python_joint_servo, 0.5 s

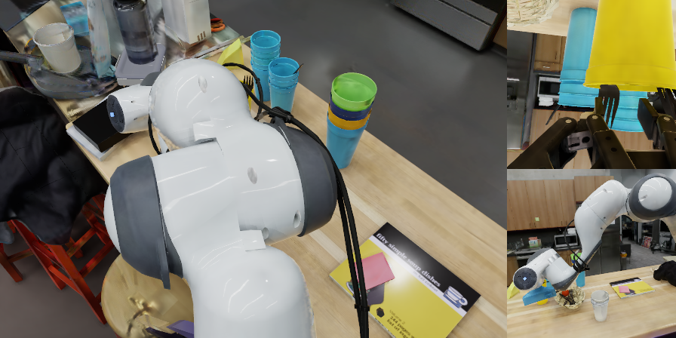R joints 55 25 9 -104 -94 126 120, 588 -479 149, 7 -91 -40, 99 10 -4, 39. Camera -12 23 813, 46 -42 -78, -69 -73 -1
arm.servo_j([0.953, 0.440, 0.155, -1.807, -1.634, 2.205, 2.092])
arm.gripper.move(0.039)

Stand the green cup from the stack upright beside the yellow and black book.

arm.servo_j([0.873, 0.177, 0.156, -2.004, -1.552, 2.361, 1.935])
